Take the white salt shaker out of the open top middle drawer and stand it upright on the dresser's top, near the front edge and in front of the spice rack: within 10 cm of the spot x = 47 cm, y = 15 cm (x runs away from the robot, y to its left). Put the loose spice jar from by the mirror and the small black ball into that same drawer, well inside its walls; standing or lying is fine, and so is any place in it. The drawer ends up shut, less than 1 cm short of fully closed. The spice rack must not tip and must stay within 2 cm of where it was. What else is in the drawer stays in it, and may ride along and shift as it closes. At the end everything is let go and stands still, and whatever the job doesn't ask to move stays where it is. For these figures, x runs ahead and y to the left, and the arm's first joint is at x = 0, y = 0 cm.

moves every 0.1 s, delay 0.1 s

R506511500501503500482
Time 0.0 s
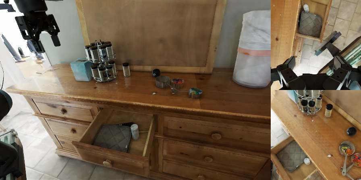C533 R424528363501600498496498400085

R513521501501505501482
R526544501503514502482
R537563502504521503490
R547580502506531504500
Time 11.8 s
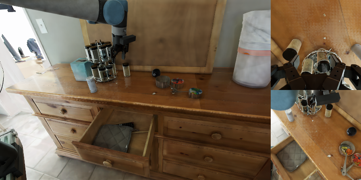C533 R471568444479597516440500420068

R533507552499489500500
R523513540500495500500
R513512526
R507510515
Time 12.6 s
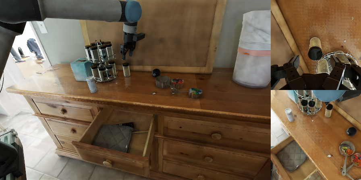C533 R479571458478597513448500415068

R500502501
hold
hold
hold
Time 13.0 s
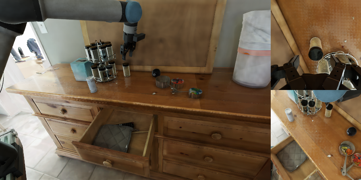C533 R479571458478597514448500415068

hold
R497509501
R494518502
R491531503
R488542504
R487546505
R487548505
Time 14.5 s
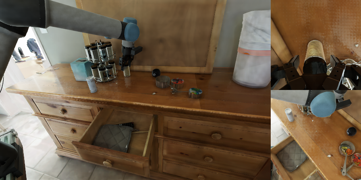C533 R474590461478597514448500415068

hold
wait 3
R500500500500499500460
R500500500500499500460
R500500500500499500460
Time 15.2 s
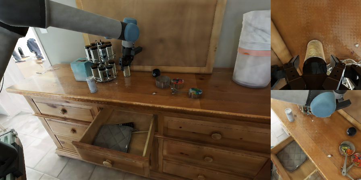C533 R474590461478597514448500414067

hold
R501499500500500500460
R501499500500500500460
R501489500500500500460
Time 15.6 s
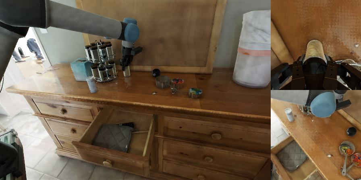C533 R474590461478597513449500414040

R501479500500500500460
R501472490
R501467480
R501468456500499499490
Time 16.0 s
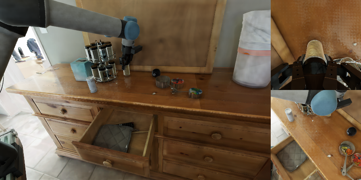C533 R474587460477596513449499414040

R501471435
R500476414500497499490
R498480400500496500490
R496484391500495500490
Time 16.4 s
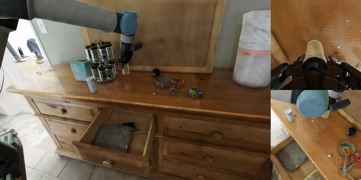C533 R475580444477597512450499413040

R495486387500495500490
R494490384500495499490
R493493384500494499490
R493499383501494499490
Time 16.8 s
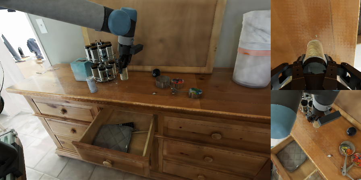C533 R474578417476597511455499411040

R494505384501494499490
R496516386501493500490
R497525388500493500490
R499540395500493500490
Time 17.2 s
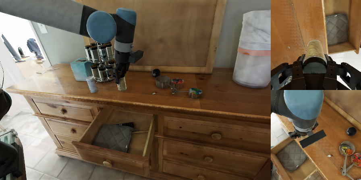C533 R474580389476596510460500408040

R501553401500493499490
R504568413500493499490
R506580423500494499490
R510591439500494499490
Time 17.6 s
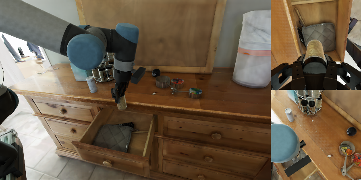C533 R475594366475597509465500406040

R513599451500494500490
R516602468500495500490
R519601481500495500490
R518595492500496500490
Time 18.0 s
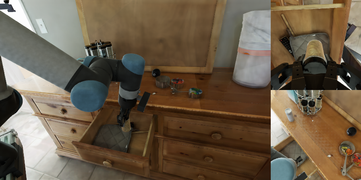C533 R479617356475597508470500405040

R517588499500497500490
R514577502
R511569503
R507559503
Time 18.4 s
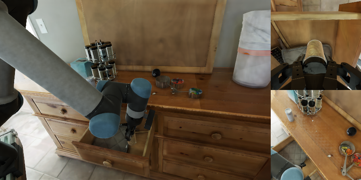C533 R483638355475596507472500404040

R504552502
R502541501
R501532501
R501521500
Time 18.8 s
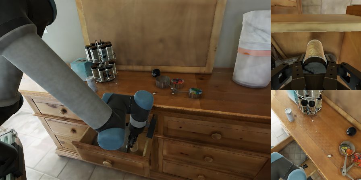C533 R484650356475596507473500404040

R501513500
R501507500
R500503500
hold
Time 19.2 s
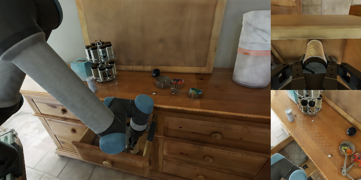C533 R484653356475596507473500404040

hold
hold
hold
hold
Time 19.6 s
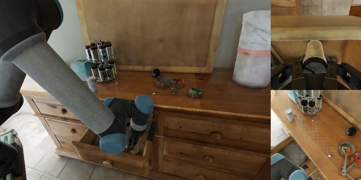C533 R484653356475597507473500404040

R499500500500499500532
R500500500500499500532
R500499500500499500532
R500499500500500500532
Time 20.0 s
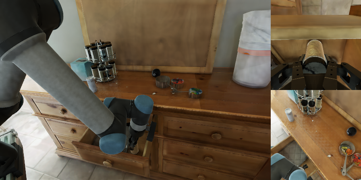C533 R484653356475597507473500404048

R500488500500500500524
R501477500500500500510
R501456498500502500500
R501439497500503500500
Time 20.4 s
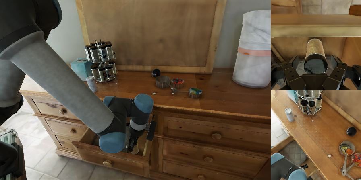C533 R484650356475597507473500404072

R501420490500510500500
R501406483500515500500
R505398486500523500500
R509393492500528500500
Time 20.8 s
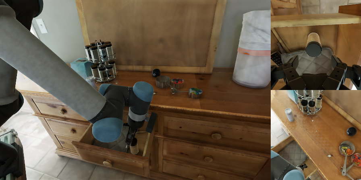C533 R484631354475596509465500406072

R516396512500534500500
R523400531500538499500
R530410552500541499500
R535419568500544499500
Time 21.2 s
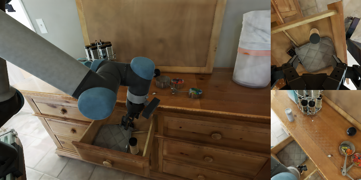C533 R487610356478597514444499417072

R539431582500546499500
R542441591500547500500
R544451597501547500500
R545459601501546500500
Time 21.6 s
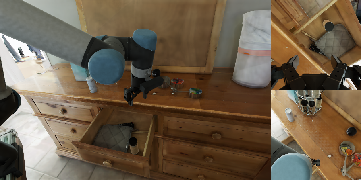C533 R497591377487597521414500448072

R545466603501544500500
R545471604501542500500
R545474605501539500500
R545476606501535500500
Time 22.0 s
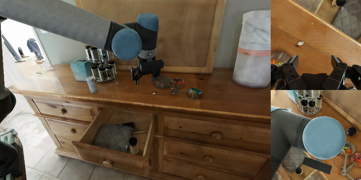C533 R506584398494597524402500478072

R544479606501529500500
R544481605500523500500
R540487597500515500500
R536493589500509500500
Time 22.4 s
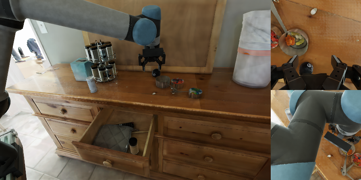C533 R518578427501597525400500505072

R527504570500505500500
R519513552
R511514533
R506512519
